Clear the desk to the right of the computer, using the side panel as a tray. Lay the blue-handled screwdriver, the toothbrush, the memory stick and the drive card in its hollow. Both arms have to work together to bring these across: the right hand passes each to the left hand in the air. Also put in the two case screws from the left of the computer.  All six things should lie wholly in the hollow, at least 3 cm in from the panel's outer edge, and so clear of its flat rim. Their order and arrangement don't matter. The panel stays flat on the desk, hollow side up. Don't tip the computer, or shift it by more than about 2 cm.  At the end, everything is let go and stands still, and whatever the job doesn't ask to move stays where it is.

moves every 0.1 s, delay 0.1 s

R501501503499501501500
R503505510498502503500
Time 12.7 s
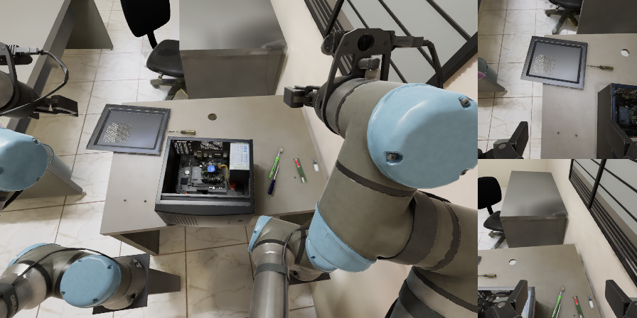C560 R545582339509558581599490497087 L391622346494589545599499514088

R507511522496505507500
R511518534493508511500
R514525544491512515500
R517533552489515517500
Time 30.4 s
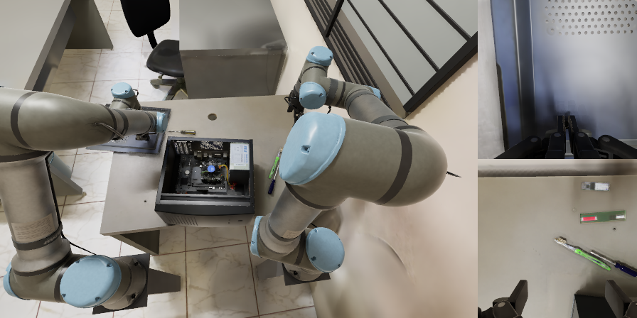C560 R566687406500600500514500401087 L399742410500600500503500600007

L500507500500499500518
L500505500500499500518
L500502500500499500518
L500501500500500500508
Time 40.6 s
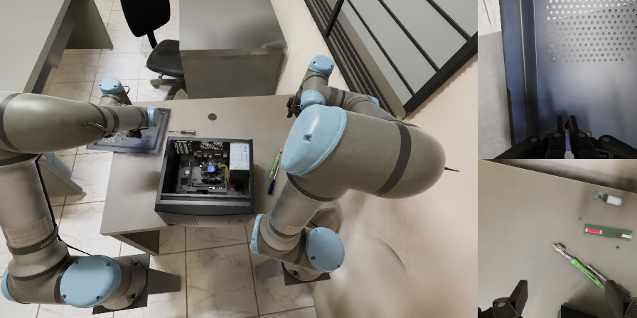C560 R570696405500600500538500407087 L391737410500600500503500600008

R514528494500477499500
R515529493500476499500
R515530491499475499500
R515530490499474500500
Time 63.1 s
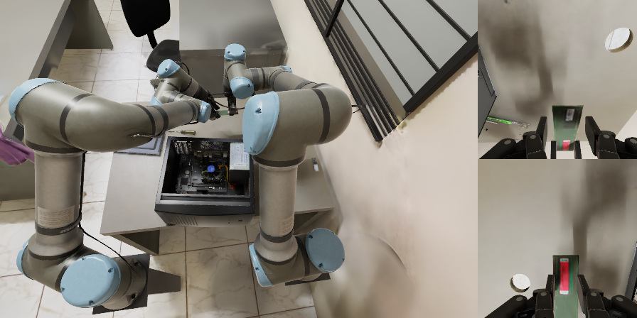C560 R501708432500600500514500401029 L487709430557582509485500599047

L500500500500501500460
L500500500500501500460
L500499500500500500471
L500499500500500500471
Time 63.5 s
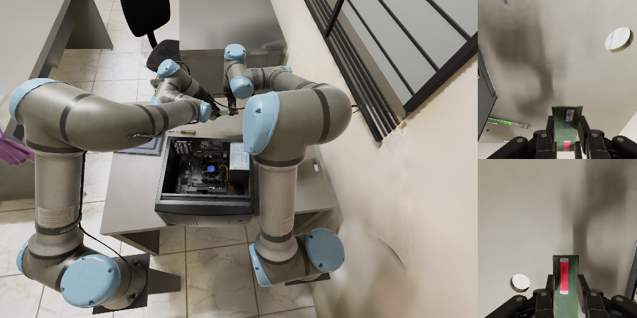C560 R501708432500600500514500401029 L487709430556582508486500599029

L500499500500500500471
hold
hold
R500500500500500500514
R500500500500500500510
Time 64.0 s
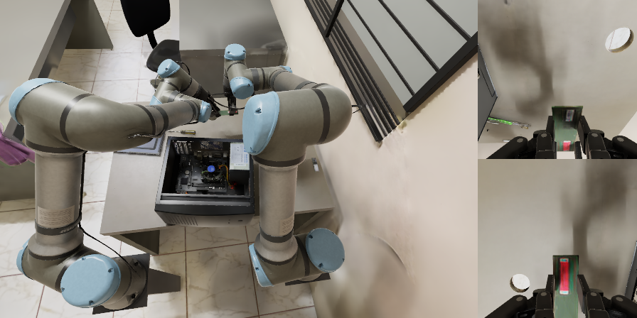C560 R501708432500600500514500401029 L487709430556582508486500599029

R500500500500500500510
R500500500500500500506
R500494500
R500488500
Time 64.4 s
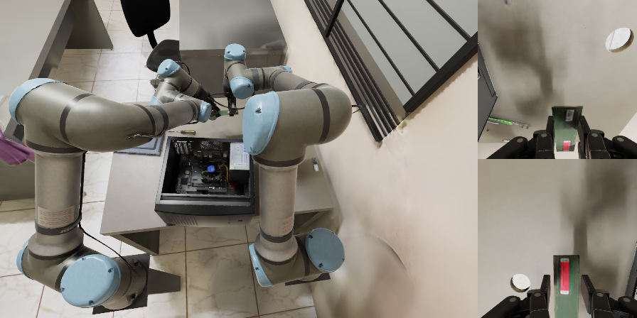C560 R501707432500600500514500401039 L487709430556582508486500599029

R500484500500500500489
R500485500500500500489
R500491500500500500489
R500496500
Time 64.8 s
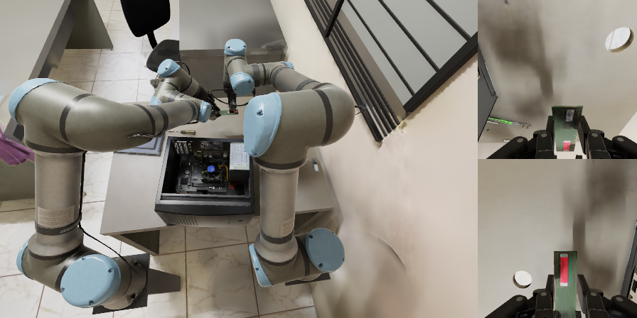C560 R501703432500600500514500401028 L487709430556582508486500599029

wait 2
L494502502
L479506507500501501490
L456512513500501502490
L433520517500502503490
